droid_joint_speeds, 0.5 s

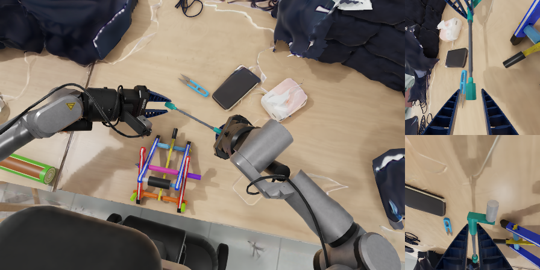R joints -42 -57 48 -113 126 -65 -109, 392 -118 88, 29 30 -91, -94 25 -22, 13. L joints -27 46 -37 -93 -88 -35 22, 430 59 84, 37 -76 -53, -68 17 -71, 34. Camera 189 -120 911, 21 6 -98, 26 -97 0

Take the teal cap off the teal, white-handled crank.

[0.00, 0.00, 0.00, 0.00, 0.00, 0.00, 0.00, 1.00, -0.03, -0.05, -0.02, 0.06, -0.01, 0.01, 0.02, 0.70]
